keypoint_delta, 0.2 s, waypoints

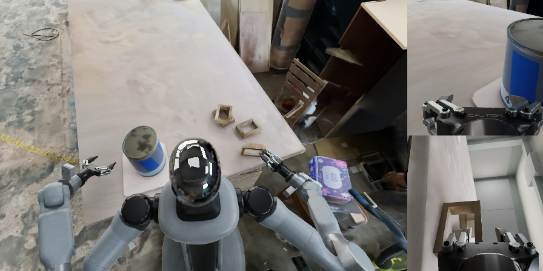R 297 1027 518, -66 3 75, 5 -100 8, 45. L -481 986 461, 28 57 77, 94 -1 -34, 101. Camera 1937, 0 86 52, 100 1 0

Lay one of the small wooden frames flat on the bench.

R499507500497494498492503493
